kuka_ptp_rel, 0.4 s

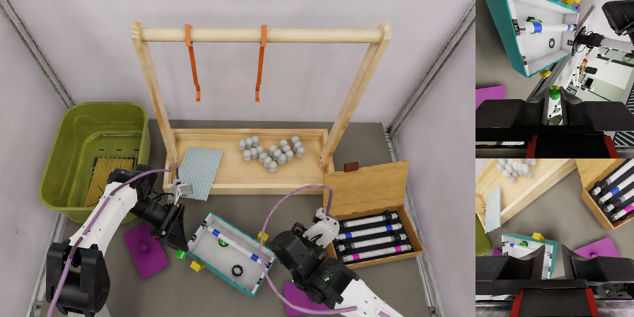R joints 46 68 56 -46 35 68, 253 -147 172, 69 -8 -71, -41 -86 -30, 38. L joints -9 109 87 -82 52 21, 253 137 164, -29 -76 -59, -24 -54 81, 23. Camera 4 -2 1050, 50 0 -86, 1 -100 1

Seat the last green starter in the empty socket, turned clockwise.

R: PTP_REL {A1 10.08, A2 4.98, A3 3.44, A4 4.97, A5 6.39, A6 -4.59}
R: GRIP(39.4)
L: PTP_REL {A1 1.00, A2 -1.73, A3 -5.21, A4 16.52, A5 8.98, A6 -21.43}
L: GRIP(0.0)
